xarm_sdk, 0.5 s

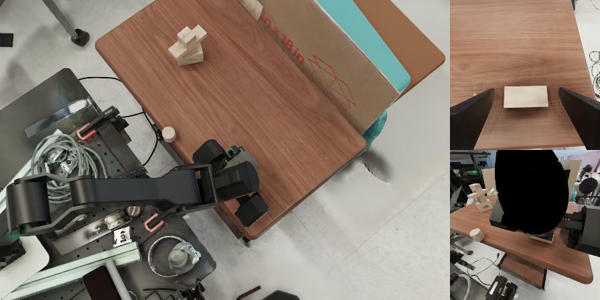R 493 -163 37, 58 2 -81, 4 -100 0, 80. Camera 317 -337 1115, 16 22 -96, 82 -58 0
arm.set_servo_cartesian([492.5, -162.8, 36.8, -179.9, -35.6, 2.1])
arm.set_gripper_position(795)

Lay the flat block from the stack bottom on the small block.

arm.set_servo_cartesian([491.1, -161.7, 18.8, -179.8, -35.5, 2.3])
arm.set_gripper_position(497)
